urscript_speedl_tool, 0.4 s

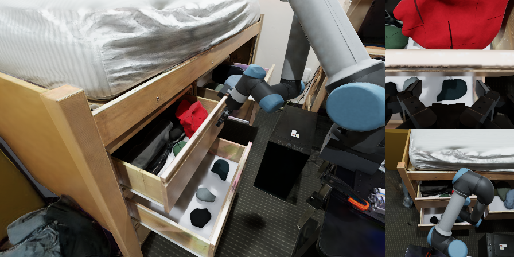R 148 518 754, -35 92 17, 44 0 90, 85. Camera 0, 1 60 80, 100 -2 0

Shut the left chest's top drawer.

speedl(in_tool([0.042, 0.000, 0.021, 0.01, 0.19, 0.00]), a=5)
rq_move(0)
